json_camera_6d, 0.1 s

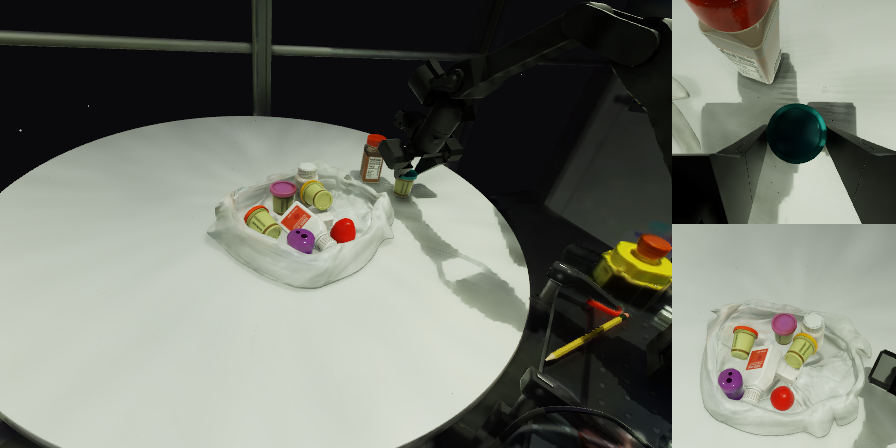R 158 -114 787, -28 53 80, 88 -18 43, 46. Camera 398, 12 -81 -58
{"arm": {"position": [0.158, -0.114, 0.787], "rotation": [-0.372, -0.829, 0.417, 0.885, -0.181, 0.429], "gripper": 0.046}}

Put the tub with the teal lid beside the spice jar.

{"arm": {"position": [0.158, -0.111, 0.788], "rotation": [-0.378, -0.826, 0.418, 0.881, -0.183, 0.436], "gripper": 0.002}}
